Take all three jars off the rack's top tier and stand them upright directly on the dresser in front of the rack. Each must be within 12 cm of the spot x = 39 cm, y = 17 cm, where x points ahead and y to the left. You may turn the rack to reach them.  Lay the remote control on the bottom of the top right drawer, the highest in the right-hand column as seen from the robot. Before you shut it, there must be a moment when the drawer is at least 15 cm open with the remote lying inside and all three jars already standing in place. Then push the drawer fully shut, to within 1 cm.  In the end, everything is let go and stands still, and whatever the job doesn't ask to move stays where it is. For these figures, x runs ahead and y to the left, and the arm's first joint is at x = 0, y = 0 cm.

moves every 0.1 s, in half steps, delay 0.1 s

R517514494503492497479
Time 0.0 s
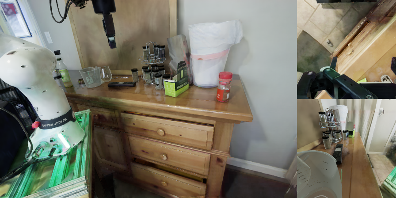C528 R462521397499600502470498595087e350458356

R534528488506486492479
R568554473513470486482
R591576461518458479491
R608600453523446476500
R613616456524440473500
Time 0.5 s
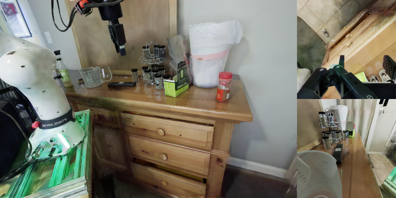C528 R472528394507599509458494590065e353457355

R608630463526434471500
R604638470527432469500
R594646479527430467500
R585652485527432467500
R571660497520450474500
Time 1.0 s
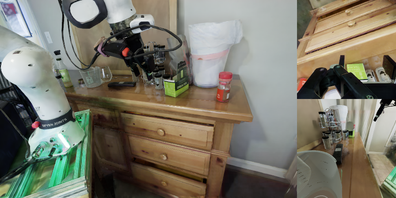C528 R492555387518591536421492561065e374450345

R564666501514466480500
R549672507504480484500
R540676511501484487500
R529678518501486487500e719566436
R518686524503488487500e718610405
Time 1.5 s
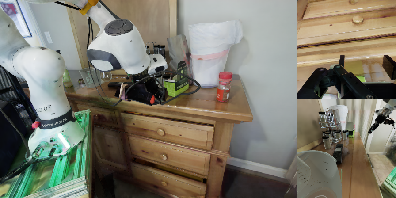C528 R499583389521586546413495548065e407451335

R503698538507488488500e713658380
R484716553514488488500e711706362
R473716566518488489500e694736358
R463714577520488491500e672760363
R467678574521490495500
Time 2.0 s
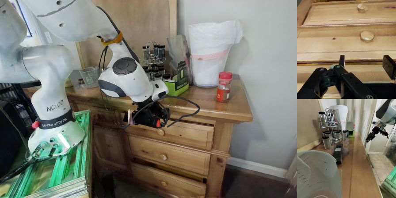C528 R498611391524586546410502543065e433467325

R483628564519494495500
R507576537513498495500
R519540518509500494500
R520520507504500493500
R517512504501500494500
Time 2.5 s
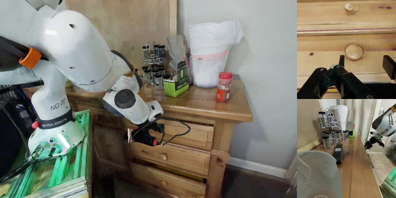C528 R494626399522582553409498542065e446490314

R513510503
R511510503
R509510504
R507508504
R505506503
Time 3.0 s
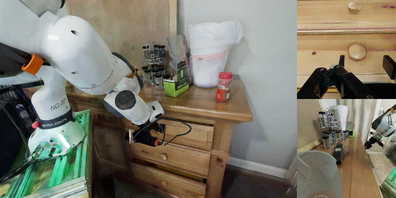C528 R496627399524581553409500542065e446492313

R502504501
hold
hold
hold
hold
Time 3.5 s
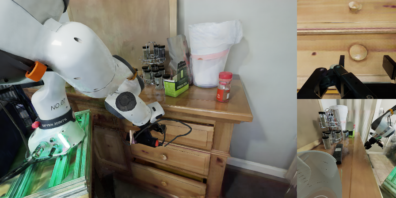C528 R496628399525581553409501541065e446494313

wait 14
R497498503
R497498503
hold
hold
hold
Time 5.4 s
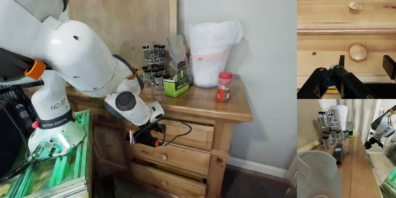C528 R496627399524581553409501541065e447494313

R507514513
R512528526
R520546540502498500500
R529562553
R531564552
R530562548
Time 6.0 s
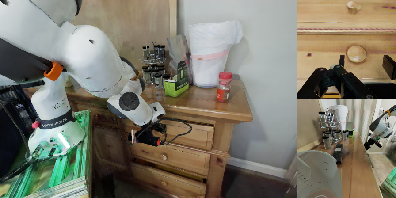C528 R497632404522582553408500539065e452497316

R529556542
R527552537504504499500
R523540525
R518530516
R515520509
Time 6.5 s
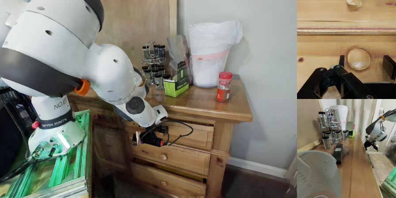C528 R500638410522582554408499539065e458505319

R512516505
R509514504501504498460
R505510505501502498460
R503506503500500498460
R500502502500498498460
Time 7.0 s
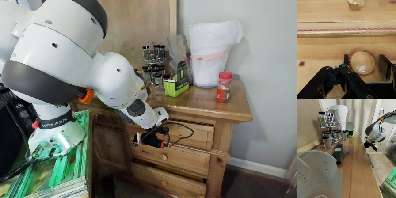C528 R502640410524581553409500542043e459509319

R495500503500496500460
R495500503500496500460
R495500503500496500460
R495500503
R495500503
R495500503
R495500503
R488500484
R479500466
R465498432
R451498401
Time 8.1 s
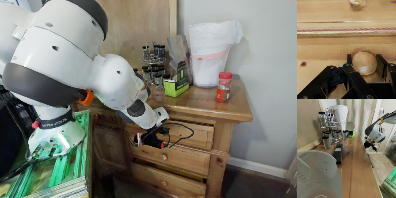C528 R501640409525581554409500542043e456509316

R438498375
R432498358
R429498353
R428498351495496503490
R429498353495496503490
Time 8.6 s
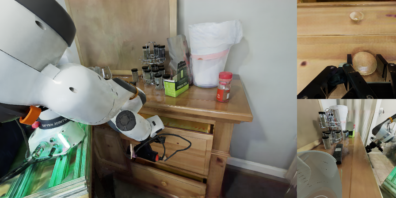C528 R494640391526579556409500542043e441507305

R429498355493496504490
R429498355493496504490
R429498355493496504490
R433498362493496504490
R435498370493496504490
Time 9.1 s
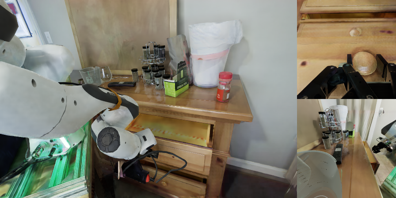C528 R485640371526579556409500542043e424500298

R445498392493496504490
R454498412493496504490
R462498431493496504490
R465498441495496503490
R470498452495496503490e477470506
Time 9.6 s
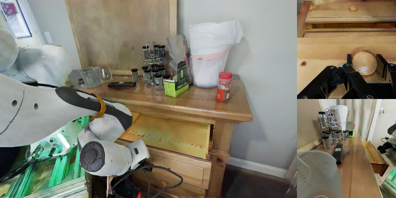C528 R480640360526579555409500542043e415496297

R474498459495496503490
R477498464495496503522
R478498468495498503522
R478498470495498505522
R480494476497498505516
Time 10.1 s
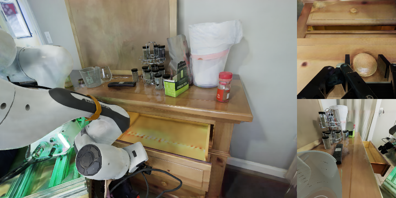C528 R479641356526580554409501542053e413495296

R483490490499498504507
R490488500
R491490506
R494492510
R498494509
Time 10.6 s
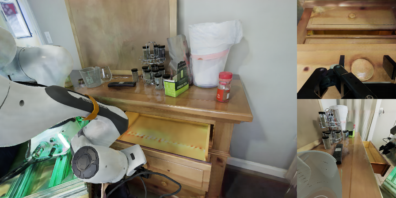C528 R477641353524581553408500540065e413492297

R501496506
R505496503
R505498503
R504498501
R504498501
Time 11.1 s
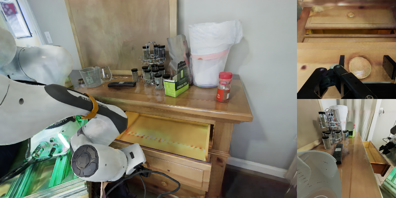C528 R476640354523581554408500540065e412492297

hold
hold
hold
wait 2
R495484487
R487464472
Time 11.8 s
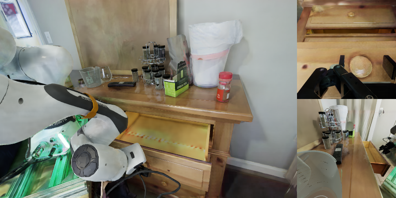C528 R477640354524581554409500541065e411490298

R482424461491500504500
R477390456480498509500
R477354473463498517500
R477332489449496527500
R481324513446500532500
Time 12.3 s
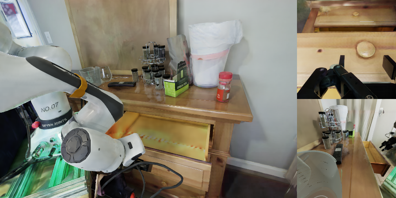C528 R480620350525585547410503543065e405473310

R477330524447506536500
R481344533455516534500e430348752
R494346543462524530500e391400704
R516332558469532526500e365438657
R541310574473538523500e351462623
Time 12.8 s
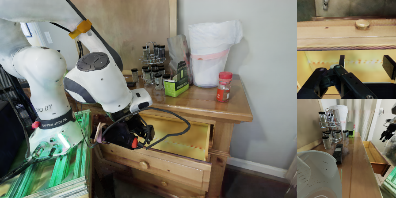C528 R482597356515594530410500544065e401448339

R560288586472542521500e350476603
R572268593470544520500e359486588
R582252601467548516500e376492576
R585246605466550514500e401496567
R580256614468548512500e434494559
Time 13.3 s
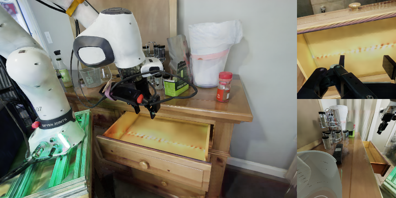C528 R489576368508598520417495556065e390444351

R571280621472544511500
R560324627483544506500
R553366625491544506500
R548398637501548504500
R546412653507550502500
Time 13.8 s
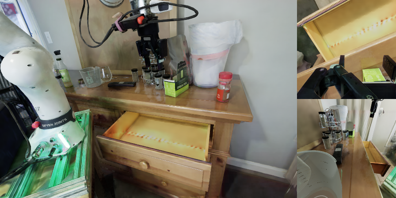C528 R502538392507600503440502580065e385442360

R542426671511552502500
R538436682511552502500
R534444687513552501500
R530450690513550501500
R528452691513550501500
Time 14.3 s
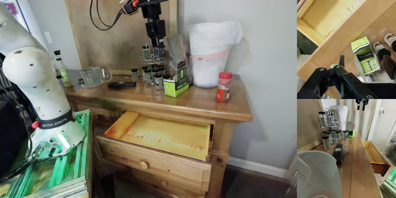C528 R508525422512599505470499595065e393441368

R528452691513550501500
R527454693511550502500
R527456695511550502500
R530468697511550502500
R532480696508548500500
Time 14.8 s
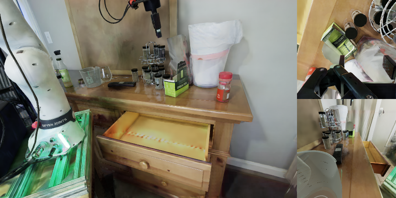C528 R511518451516598507499493600065e403441377

R533494685504544501500
R531504676502540501500
R527508644502532501500
R524508616502524501500
R516504574500514502500
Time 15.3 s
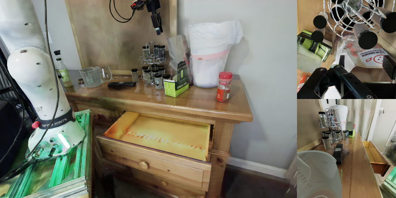C528 R515517482520598505527489596065e418445390

R509498547500506502500
R503494530
R497492523
R495494520
R492496518
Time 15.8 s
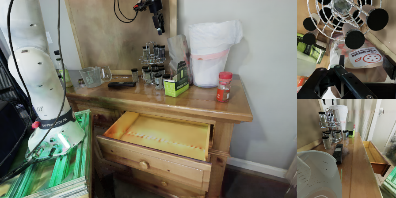C528 R517517485519598505531489595065e422447394

R494500518
R497502513
R499502506
hold
R503500497
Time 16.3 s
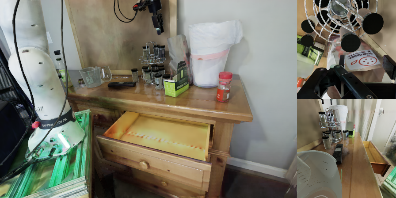C528 R516517488519598505530489595065e423448395

R501498496
hold
hold
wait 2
R498518490496502493500
R496534484491502488500
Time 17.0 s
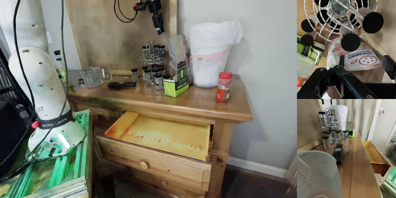C528 R516517488519598505530490595065e423448396

R494554485490502492500
R493566489493500498500
R497566495496500501500
R501562498499500502500
R504544501
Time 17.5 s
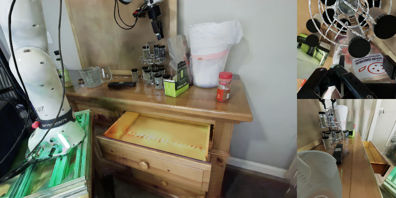C528 R515527485520598497530497595065e424449396

R503526503
R503514503
R501506504
R501506504
R501506504
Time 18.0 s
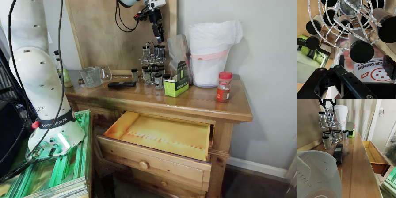C528 R516529485519598497530497595065e425449397

R500506502
R498504500
hold
R497498497
R497496497
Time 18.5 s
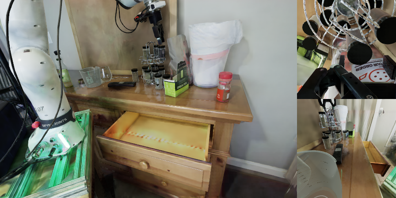C528 R516531486520598498530496595065e425449397

R497496497
R499496496
R499498496
hold
hold
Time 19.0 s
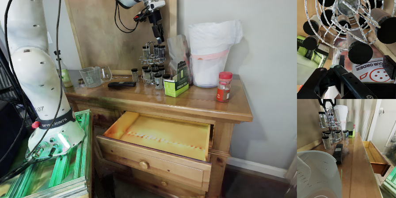C528 R516530485520598498530495595065e424449397

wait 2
R502514501499500502500
R503528503497500503500
R503538503495500505500
R503546505495500505500
R506546507495500505500
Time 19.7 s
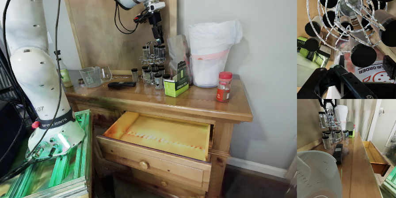C528 R515533484519598496531498595065e425449397

R506544509495500505500
R508532508
R509520510
R509510510499500502460
R509506512500500500460
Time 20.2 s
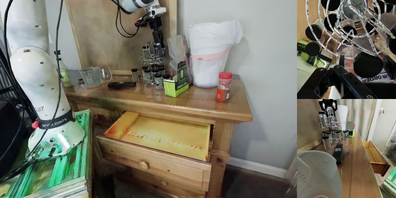C528 R515538484517598494531500595062e426450399

R509504512500500500460
R509504512500500500460
R507506511500500502460
R507506511500500502460
R504506509499500502460
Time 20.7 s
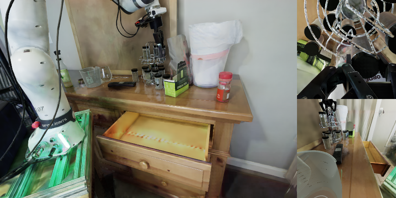C528 R515538485517598495531500595045e427451399

R503506505
R500506500
R499506496
R499506494
R496488493
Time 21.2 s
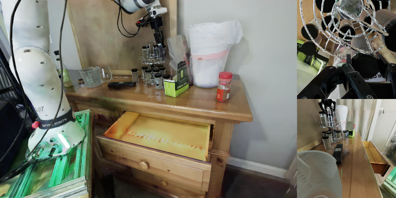C528 R516538486516599495530500595045e428451400

R494468491
R494444491
R496418493
R497380495
R495348495
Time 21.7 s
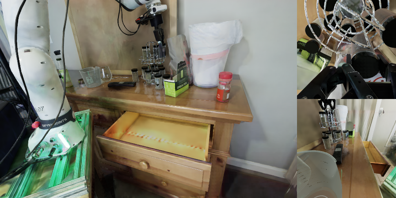C528 R516534486515599493531502595045e428451400

R494322493
R487312491
R468340479504488501490
R453370468505480503490
R431424445503466503490
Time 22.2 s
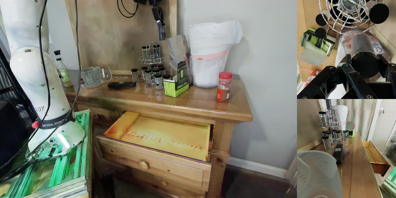C528 R516504484518598493531501595045e424450398

R413464422501458504490
R408520393501458504490
R409564372503460503490
R422602358505466503490
R433624354506470501490
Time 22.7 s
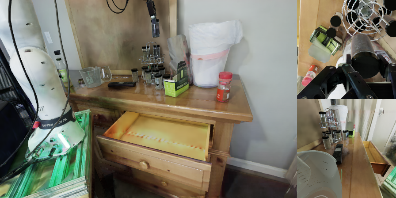C528 R506506471517599495510503599045e413444387

R438634355506472501490
R440634358508474498490
R440634366508474498490
R442632372508476498490
R447640394508480498490
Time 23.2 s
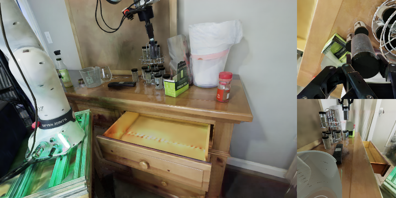C528 R501530450516599497498504600045e402441377

R454648414508484498490
R464650445507488496490
R473648465507490496490
R483622480505492495490
R492596485503494495490
